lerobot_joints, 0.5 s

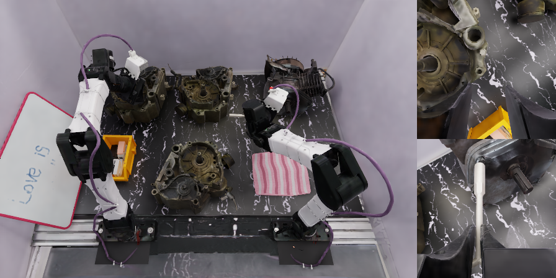R joints 31 91 54 5 53 34, 414 -201 161, 85 -43 -29, -48 -87 -13, 8. L joints 5 108 104 -54 28 37, 453 288 200, 52 -42 -74, -64 -77 0, 40. Camera -183 18 949, 51 0 -86, 0 -100 0
{"right_j1.pos": 31.4, "right_j2.pos": 90.8, "right_j3.pos": 53.7, "right_j4.pos": 5.3, "right_j5.pos": 53.5, "right_j6.pos": 34.5, "right_grip.pos": 9, "left_j1.pos": 5.2, "left_j2.pos": 107.7, "left_j3.pos": 104.5, "left_j4.pos": -54.5, "left_j5.pos": 27.7, "left_j6.pos": 37.4, "left_grip.pos": 46}

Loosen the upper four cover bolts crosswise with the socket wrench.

{"right_j1.pos": 30.5, "right_j2.pos": 90.7, "right_j3.pos": 53.1, "right_j4.pos": 6.8, "right_j5.pos": 53.3, "right_j6.pos": 33.6, "right_grip.pos": 0, "left_j1.pos": 5.2, "left_j2.pos": 107.7, "left_j3.pos": 104.5, "left_j4.pos": -54.5, "left_j5.pos": 27.7, "left_j6.pos": 37.4, "left_grip.pos": 47}
